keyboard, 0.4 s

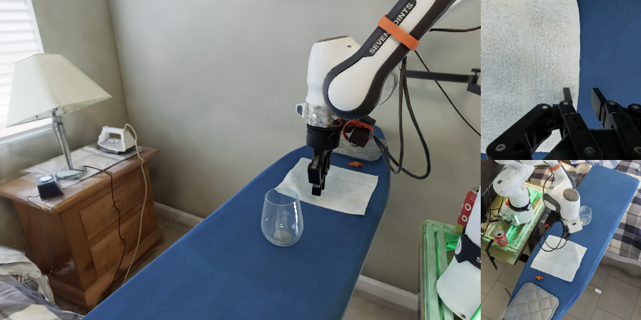R 188 394 673, 1 100 0, -46 0 -89, 29. Camera 429, -1 43 91, 100 1 0

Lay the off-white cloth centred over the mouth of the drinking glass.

> f11
